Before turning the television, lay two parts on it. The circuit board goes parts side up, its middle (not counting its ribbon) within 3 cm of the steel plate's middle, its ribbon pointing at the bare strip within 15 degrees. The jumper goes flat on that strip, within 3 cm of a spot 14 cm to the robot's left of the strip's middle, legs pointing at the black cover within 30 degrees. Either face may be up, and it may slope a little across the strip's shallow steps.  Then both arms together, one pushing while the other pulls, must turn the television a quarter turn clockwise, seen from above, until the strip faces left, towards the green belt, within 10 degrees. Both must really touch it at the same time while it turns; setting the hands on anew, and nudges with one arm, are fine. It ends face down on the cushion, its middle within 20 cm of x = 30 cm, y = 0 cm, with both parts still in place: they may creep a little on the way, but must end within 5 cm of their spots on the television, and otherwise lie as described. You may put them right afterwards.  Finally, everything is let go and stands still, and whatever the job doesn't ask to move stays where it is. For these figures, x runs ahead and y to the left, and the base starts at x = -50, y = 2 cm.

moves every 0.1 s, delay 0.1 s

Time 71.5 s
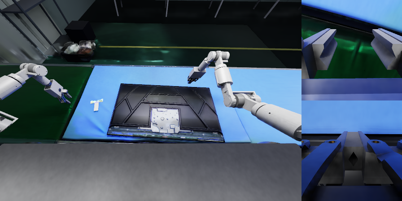C559 R594692411496597524600505495000e608618317 L326696364500600500522500402046e322598289 E500560

B504480500
B504480500
B504480500
B504480500
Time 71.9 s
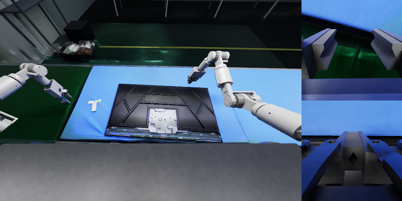C558 R594688419496597524600505496000e610614325 L327692368500600500523500403046e324594293 E500560

B504480500
B503480500
B503481500
B504481500
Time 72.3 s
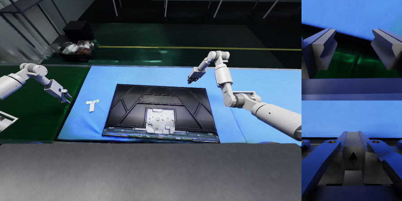C559 R591688412496597524600505494000e606614317 L323692366500600500521500402046e319594291 E500560

B504481500
B504480500
B504480500
B504480500
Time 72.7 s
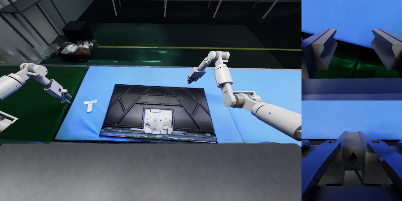C559 R592686414496597524600505495000e607613319 L324690365500600500522500402046e320592291 E500560

B504480500
B504480500
B504481500
B504481500
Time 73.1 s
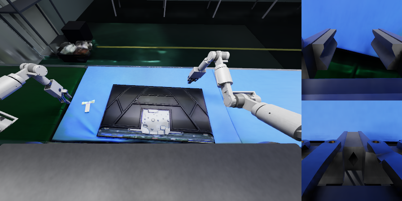C560 R591694411496597524600505495000e606620317 L323698362500600500522500402046e320600288 E500560

B504481500
B504480500
B504480500
B504480500
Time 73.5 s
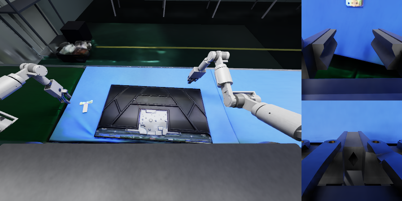C559 R592688413496597524600505496000e607615319 L325692363500600500523500403046e321594288 E500560

B504480500
B504480500
B504481500
B504481500
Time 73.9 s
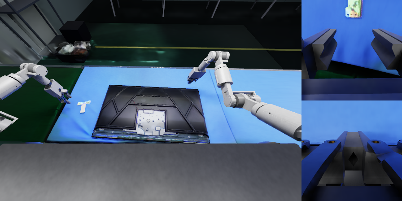C559 R592689414496597524600505496000e608615320 L325693364500600500523500403046e322595289 E500560

B504481500
B504480500
B503485500
B502490500
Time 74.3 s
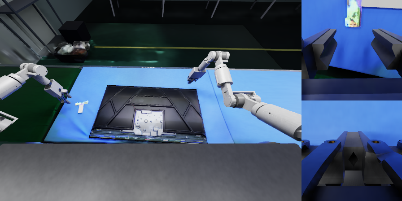C559 R592686413496597524600505495000e606613319 L324690366500600500521500402046e320592291 E500560

B501495500
hold
hold
hold
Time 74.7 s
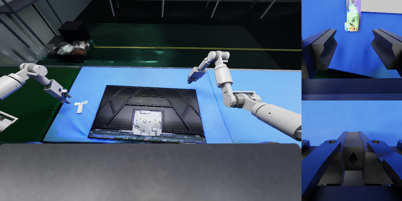C559 R591686413496597524600505495000e606613319 L324690366500600500521500402046e320593291 E500560

L504506502
L509512505500501500500
L508522504
L505529502
L502530501
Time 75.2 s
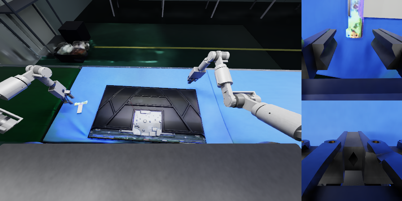C559 R591686413496597524600505495000e606613319 L326697367500600500521500402046e323595293 E500560

L501528500
L501519500
L501512500
L500506500
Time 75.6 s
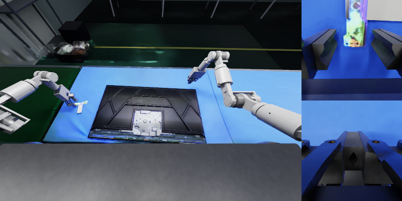C559 R591686413496597524600505495000e606613319 L326706367501600500521500402046e327599294 E500560

hold
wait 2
L500501500
L500502500
L500503500
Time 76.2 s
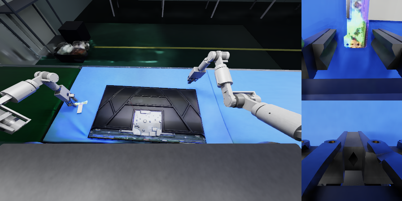C559 R591686413496597524600505495000e606613319 L326707367501600500521500402046e327600294 E500560

L500503500
L500503500
L501503500
L501503500
